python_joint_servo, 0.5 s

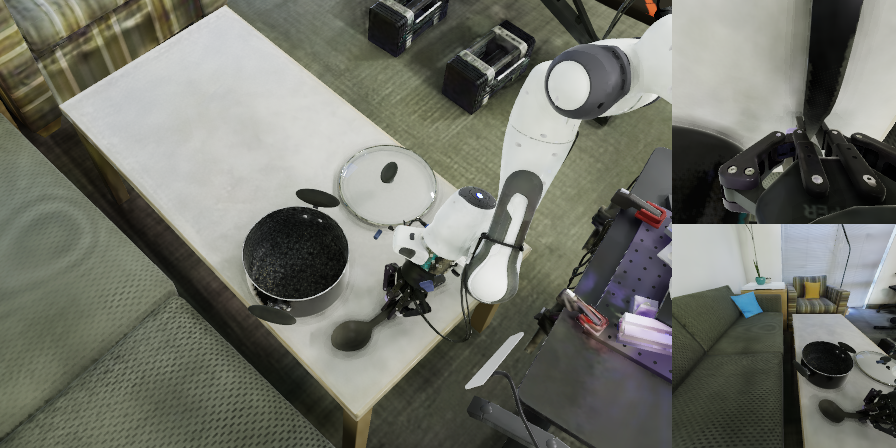R joints -23 93 21 -101 -36 198 -58, 469 169 20, 19 45 -87, -92 39 0, 19. Camera 233 704 1330, 30 -42 -86, -82 -57 0
arm.servo_j([-0.401, 1.628, 0.360, -1.760, -0.630, 3.448, -1.012])
arm.gripper.move(0.019)

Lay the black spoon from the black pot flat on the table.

arm.servo_j([-0.435, 1.650, 0.386, -1.747, -0.671, 3.428, -1.017])
arm.gripper.move(0.000)
